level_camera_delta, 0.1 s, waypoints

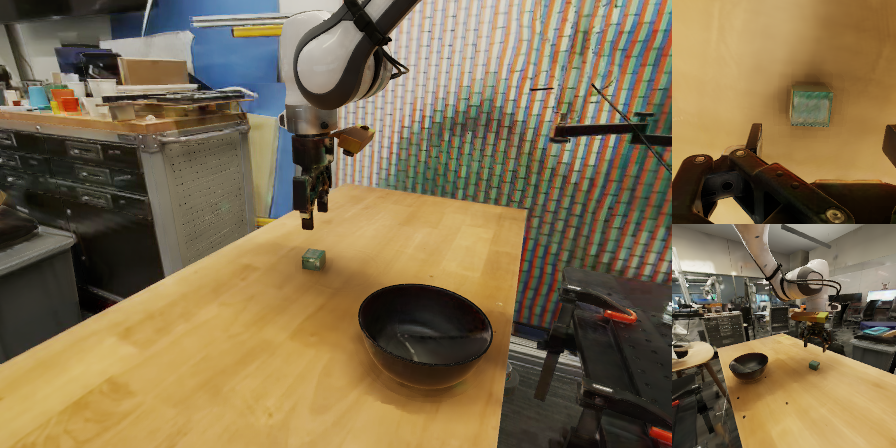R -37 255 642, 2 100 1, -27 2 -96, 84. Camera 355, 0 38 93, 100 -1 0

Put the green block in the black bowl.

R490503504499499502500
